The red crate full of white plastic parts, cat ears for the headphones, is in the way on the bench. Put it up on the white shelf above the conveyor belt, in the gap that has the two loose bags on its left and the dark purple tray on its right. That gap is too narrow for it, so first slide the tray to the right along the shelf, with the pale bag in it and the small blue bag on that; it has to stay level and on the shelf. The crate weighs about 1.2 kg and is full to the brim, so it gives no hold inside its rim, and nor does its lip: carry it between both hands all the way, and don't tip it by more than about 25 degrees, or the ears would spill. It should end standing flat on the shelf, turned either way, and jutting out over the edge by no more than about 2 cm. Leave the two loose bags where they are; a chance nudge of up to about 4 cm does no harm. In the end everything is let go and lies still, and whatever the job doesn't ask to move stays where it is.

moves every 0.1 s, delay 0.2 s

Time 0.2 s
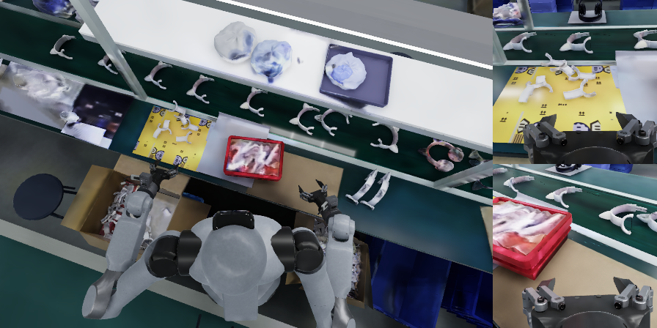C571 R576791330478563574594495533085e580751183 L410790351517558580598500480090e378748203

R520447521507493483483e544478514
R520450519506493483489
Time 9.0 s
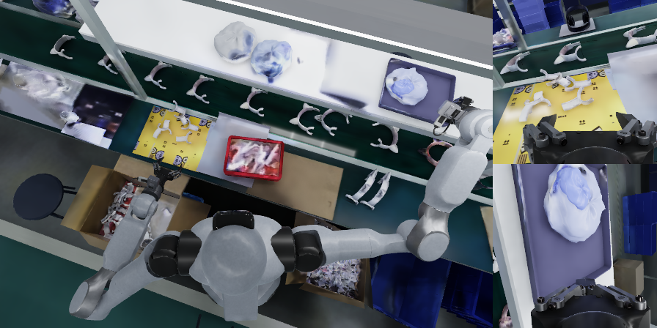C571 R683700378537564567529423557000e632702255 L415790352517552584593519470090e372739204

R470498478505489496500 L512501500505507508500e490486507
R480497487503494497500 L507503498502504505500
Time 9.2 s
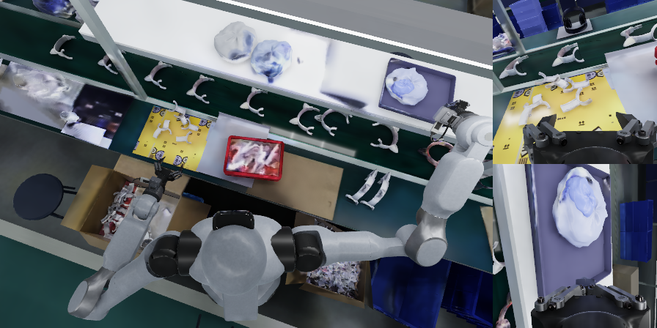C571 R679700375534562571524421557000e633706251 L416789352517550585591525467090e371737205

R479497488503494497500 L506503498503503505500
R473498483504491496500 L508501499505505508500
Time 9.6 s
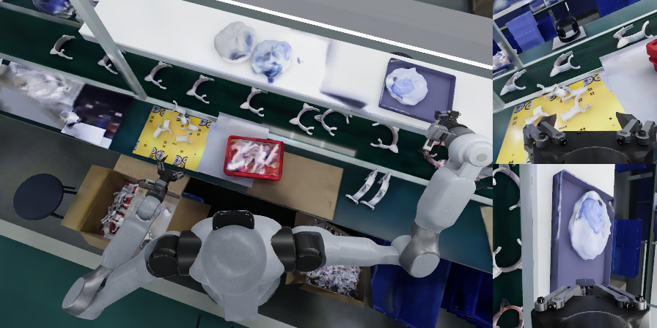C571 R670700368529557577514418555000e632716243 L419790352518546587586536463090e369735207

R480498488503494497514 L505503499502503505500
R473500484504491496505 L507501500504505508500
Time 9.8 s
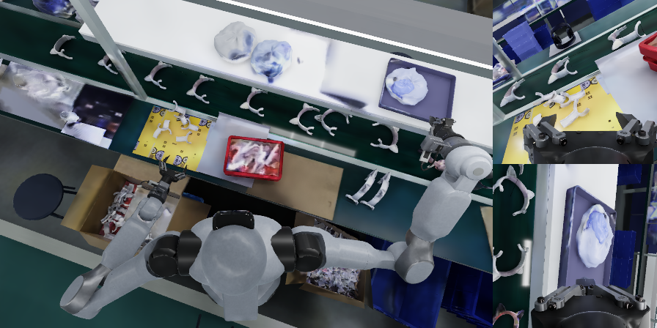C571 R666700365526554580510416554000e631721240 L421790352519544588583540462090e368734208

R470501479505490496500 L509500500505506509500
R481500487503494498500 L506502499503504505500
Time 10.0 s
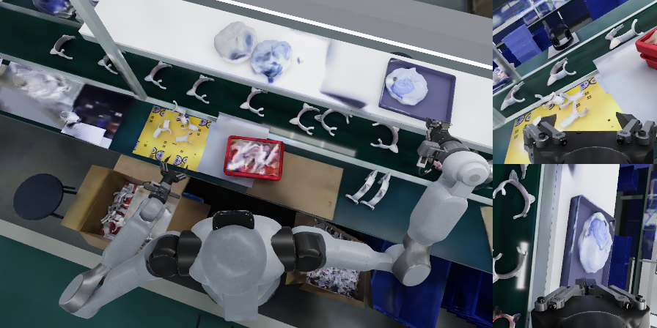C571 R659700361521551584502414551004e629726236 L423790352520542589578548460090e367732209

R479501489503494498505e494506480 L506502500503504505500
R472505487504492496506e491510472 L507502500505505508500
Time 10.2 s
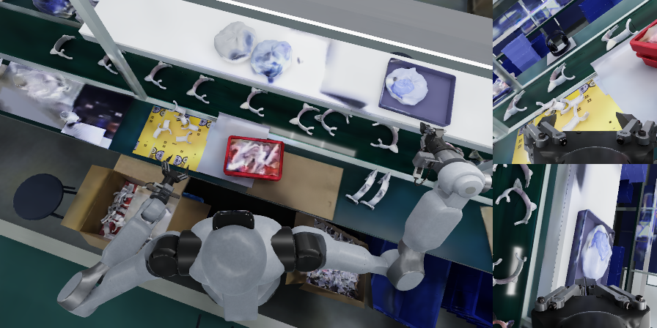C571 R656701359518549585500413550001e628729233 L424790352521541589576551459090e366732210

R470510483503492495506 L509501501505506508500
R479506490502494497500 L505501501503504505500
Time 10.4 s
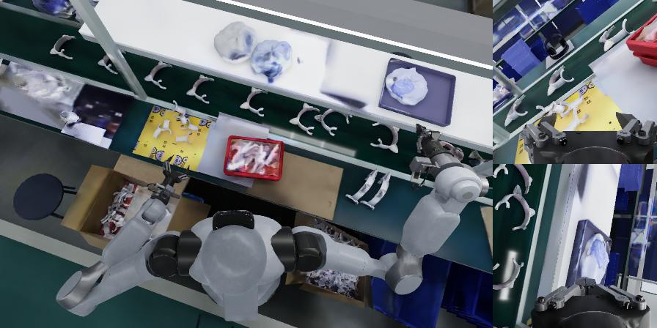C571 R650701356515546588495412547003e626731229 L425790352522539590571557458090e365731211

R479507493502495498507 L505499501504504505500
R472511492503493497506e488507475 L507499501505505508500
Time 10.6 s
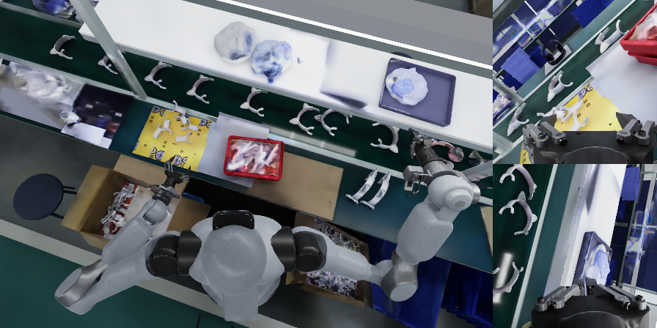C571 R645703354511545589491412546004e624734225 L426790352523538590567561457090e364730212

R467515491503492496500e485508470 L508500501505506509500
R480511493501495497500 L505500501503504505500
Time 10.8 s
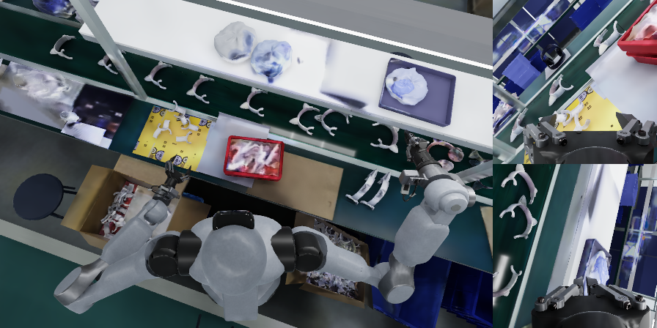C571 R640705352507542591487410543009e622736221 L428790352524536590562566457090e363729214

R479512497501496498509 L505500501503504505500
R474517498502495497509 L507499502505505508500
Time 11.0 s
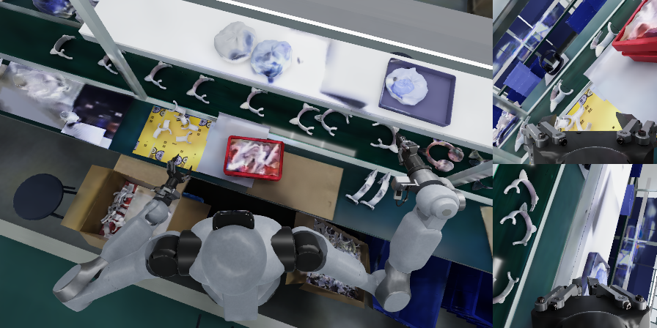C571 R635707351505541591484410541009e620737217 L429790352526535590558569457090e363729215

R468522497502493497506 L508500501506506508500
R479513498502495498500 L505501501503504505500
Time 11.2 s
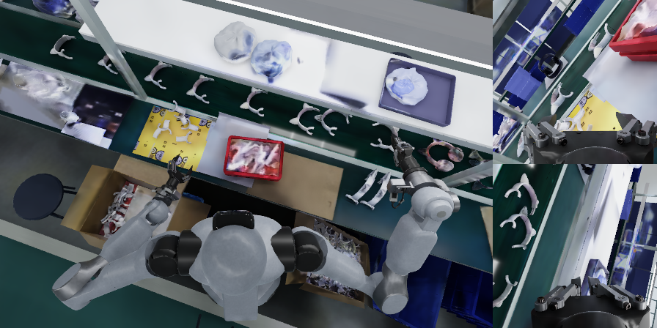C571 R630711350503540592481410539016e617740214 L430790353527533591552574458090e362728217

R481513500501496498510e491505488 L505501501503504505500
R475518501502496497510e488507486 L507499502505505508500
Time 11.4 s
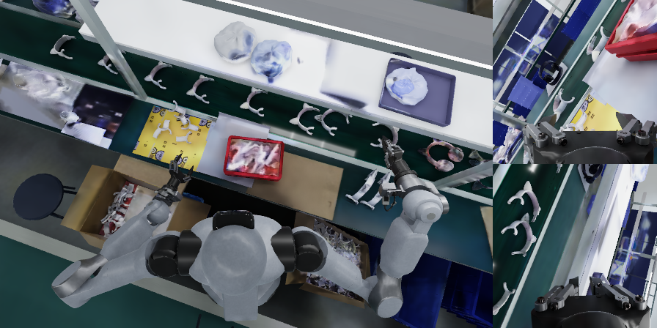C571 R626714350500538592478410537017e615742212 L431790353529531590548577458090e361728218

R470525501501495497507 L508500501506506509500
R479516500501496499500 L505500501504504505500
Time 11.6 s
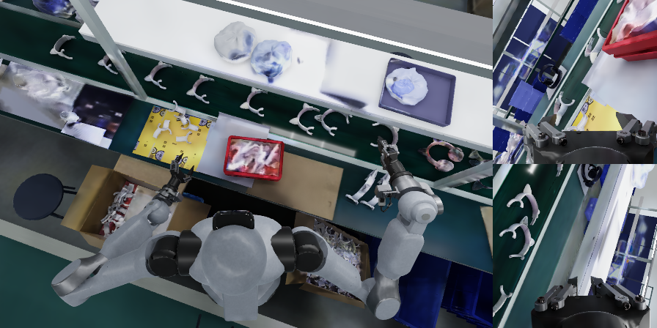C571 R621717350498537593475410535025e613744209 L433790353531530590541581459090e361728220

R480515500501496498510 L505500501503504505500
R475519501502495497510 L507499502505505508500
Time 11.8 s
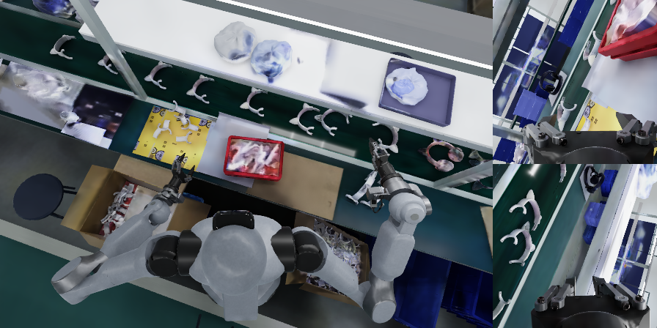C571 R616722350495536593472410533028e610746207 L434790353533528590535585461090e360728221

R468523501502494498507 L508499502506506509500
R480514500501496499500 L504501501503503505500
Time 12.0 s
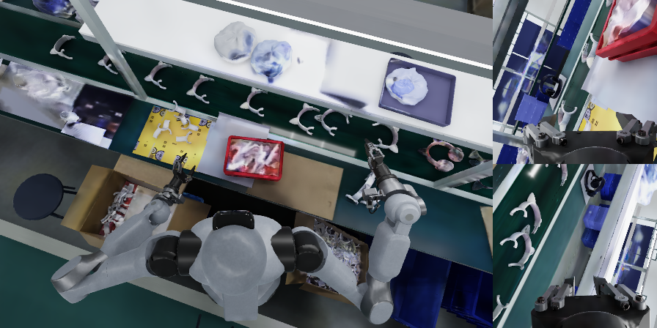C571 R611726351493535594469410531035e607748205 L436790353535526590528589463090e360728222

R480514500501496498510 L504500502503503505500
R475518501502495497510 L508499502505505508500
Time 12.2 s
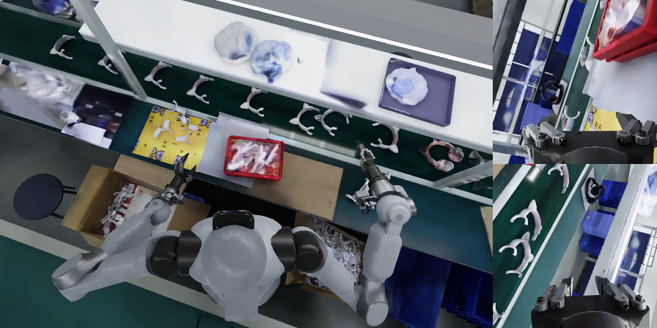C571 R607728351491534593468410530036e605749204 L437790353536526590525590464090e360728223

R468523501502494498507 L509500502506506509500
R480514501501497499500e493500491 L505501501503504505500
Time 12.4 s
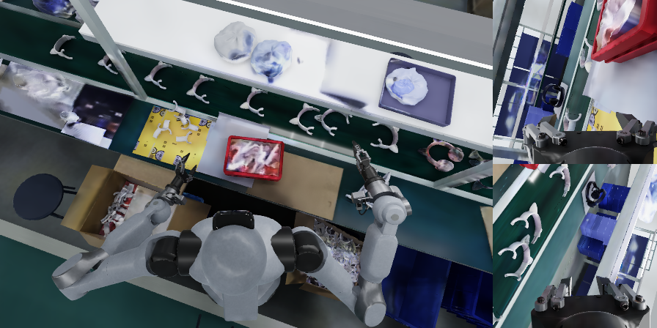C571 R603732351489533594465410528043e603751202 L438790354538525589519592467090e360728224

R479514500501496499510e494497490 L505501502503504505500
R475520500501495497509 L508500502505506508500
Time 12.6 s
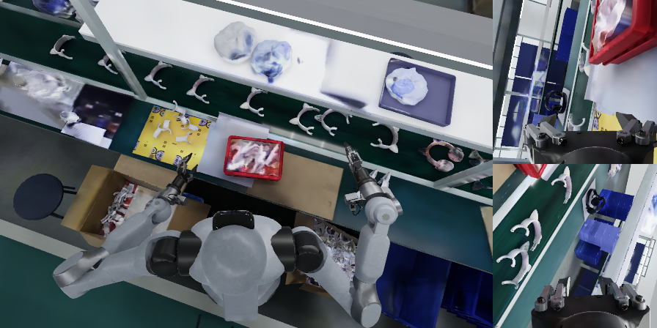C571 R598736351486532594463410525046e601752200 L440790354540524589512594469090e360729225

R469525500501494498506 L509501502506506509500
R479514500501496499500 L505501502503503505500
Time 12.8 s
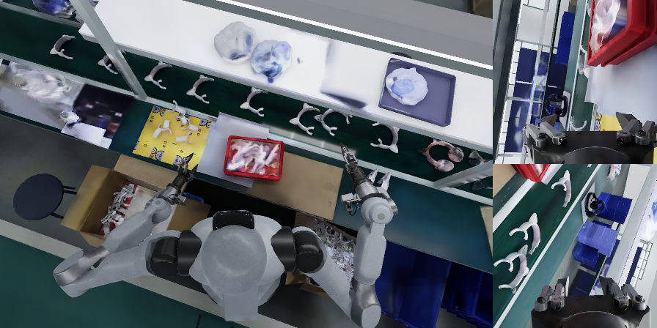C571 R593740351484531594460411523053e598753199 L442790354543523588505596473090e360729226

R480513500501496499510e496495491 L506501502503503505500
R475518501502495498510e496493489 L509500503505505507500
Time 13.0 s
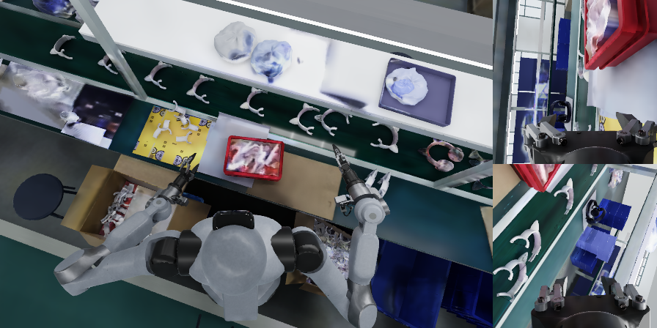C571 R589743351482531593459411521054e597753197 L443791354544522587500597475090e360730227

R469526499501494498507 L510501503505506508500
R480516499501497499500 L506501502503504505500
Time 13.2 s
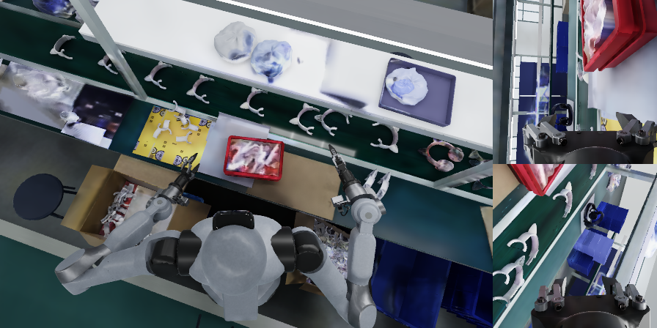C571 R585746352480530593457412519061e596753196 L444791355546522586496597478090e360731227

R479514500501497499510e500493494 L506500503504503505500
R474517501502495498510e503490494 L510501503505505508500
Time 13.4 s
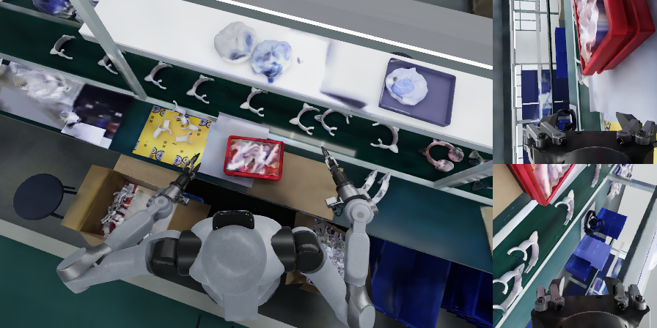C571 R580750351478530593455412517062e595752195 L446791355547522585491598480090e360732228

R468525499501493498507 L511501504505506508500
R480516500500496499500 L507500503504504505500
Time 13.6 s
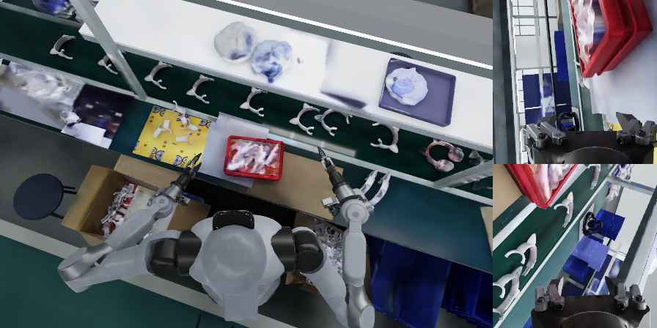C571 R576753352475528593453413514070e595752194 L448791355549521584484598484090e360733229

R482515500501497499509 L507502503504503505500
R477519502502496497509e504495500 L511503504505505507500
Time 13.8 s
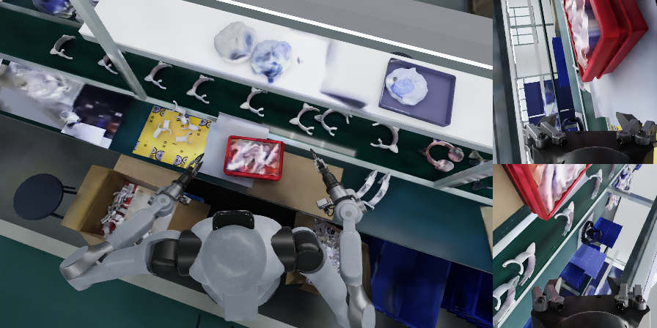C571 R571757352472528592452413512071e594751194 L449791356551521583480597488090e361735230

R471525501501494499507e506495502 L513502505505506508500
R481518499500496499500 L508500504503503505500
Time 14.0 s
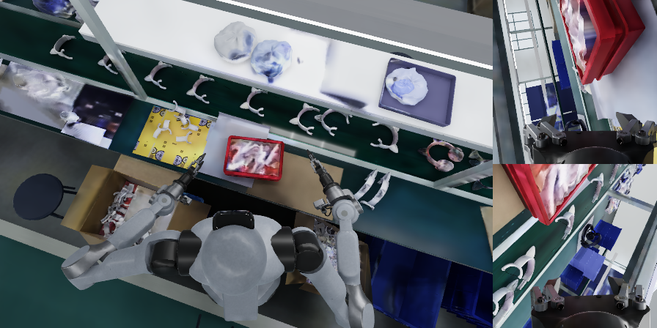C571 R567760353471527592450414509078e595751194 L452792356553521582474596492090e361737231

R486520501501497499507 L509501504504503505500
R483524504502496498507 L513502505505505508500
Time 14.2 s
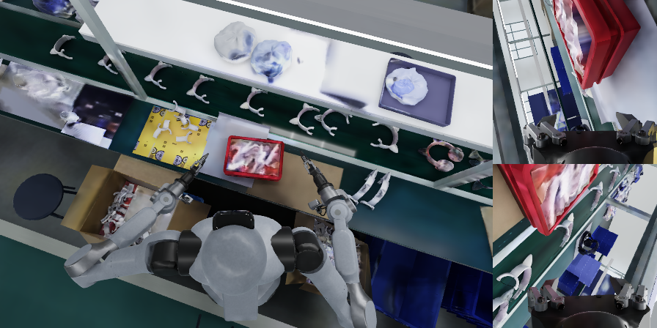C571 R561765352468527591448415506081e596751194 L454792357555521581469595497090e362739232

R481532504501495498505 L515503506505506509500
R487519503501496499500 L509500505504504505500
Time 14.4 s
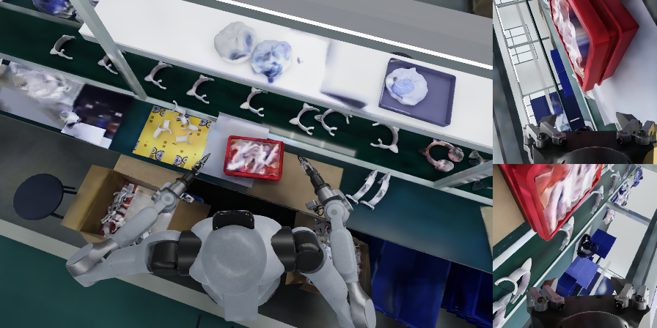C571 R558771353465526590446416503086e596752195 L457793358557522579463593502090e363741233

R491522503500497499500 L510503505504504504500
R491528506502496498500 L515505507505505507500
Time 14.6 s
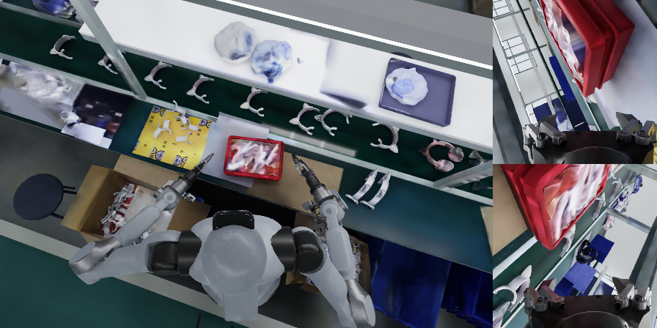C571 R556774354463526589446416502086e596753196 L458793359558521579460592504090e363742234

R490533506501496498500e509504513 L517505508505505508500
R494523504e509501510 L511501506503504505500
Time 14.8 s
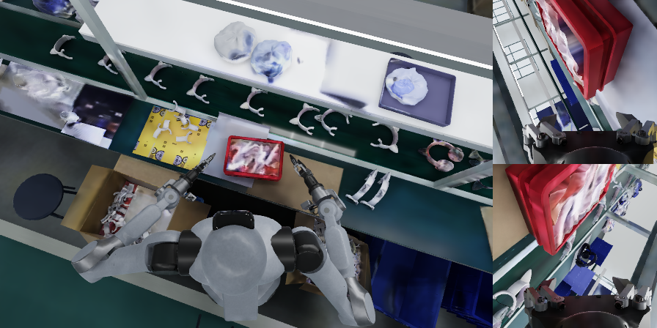C571 R553779355461525589444417499086e597754198 L461794360560522577456589509090e364745235

R496519503500497499500 L509502505503503504500
R497518504501497499500 L510504506503503505500
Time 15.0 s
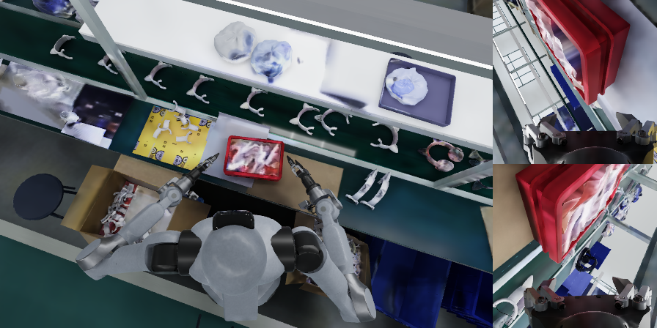C571 R552785356460525588443418497086e599754201 L464794362562522576452587514090e366748237

R500519504 L511505505502503504500
R499514503500499499500 L508502506502502503500
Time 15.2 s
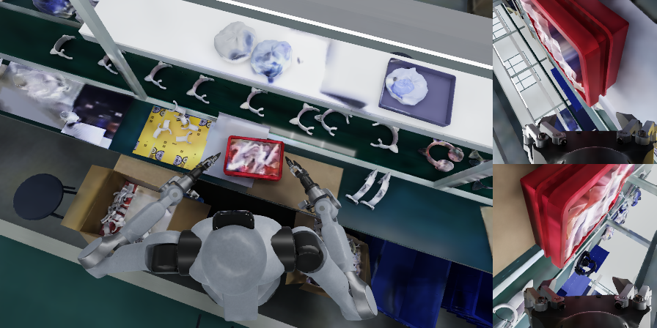C571 R551788356458525588443418496086e600755202 L466795362562523575450585516090e366749238

R499511503500498499500 L506502504502502502500
R499509503 L505501503502502502500
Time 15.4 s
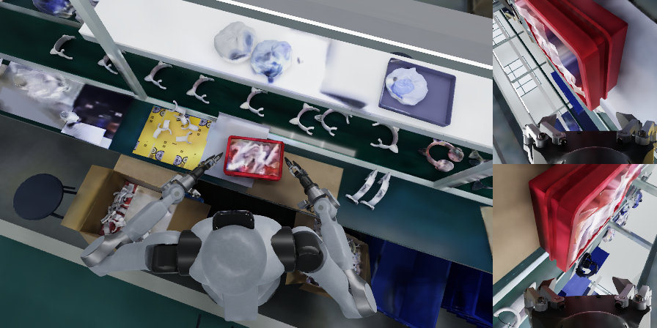C571 R551791357458525587442418496086e600756203 L467796363563523574448584518090e367751239

R500508502 L504502503
R500506502501499500500 L504501503501501502500
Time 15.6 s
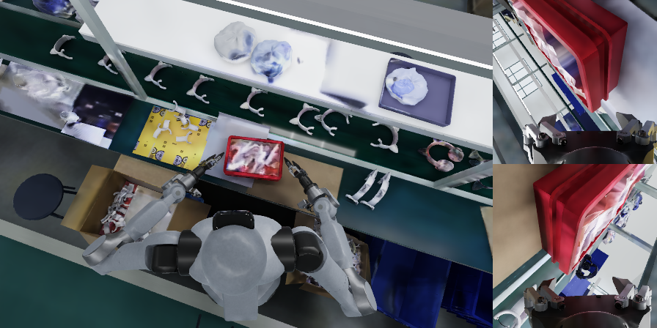C571 R551793357457525587442419495086e600756204 L468796364564523574447582520090e368752240

R500505502 L504502502
R500507501 L504501503501501501500
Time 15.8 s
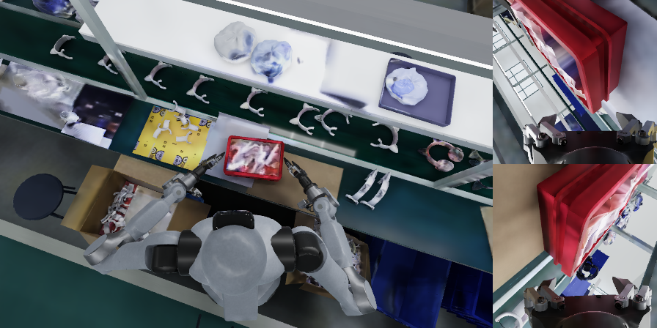C571 R551794358456524587442419494086e600757205 L469796364564524573446582521090e368753241

R500506501 L504502502501501501500
R500504501 L502500502
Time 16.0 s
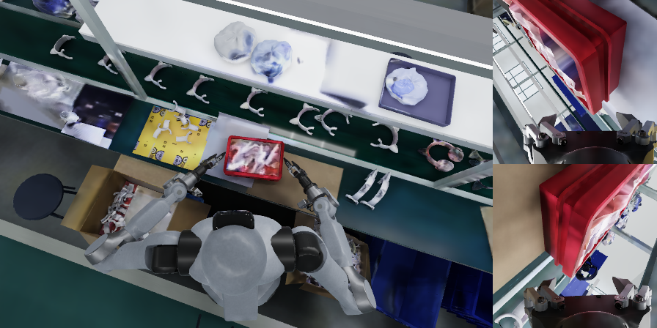C571 R550795358456524587442419494086e600757205 L470797365564524573446581521090e369753241

hold
hold
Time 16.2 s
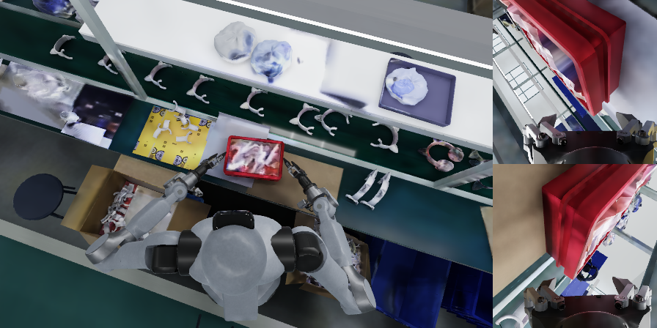C571 R551796358456524587442419494086e600757206 L470797365564523573445581522090e369754242

hold
hold
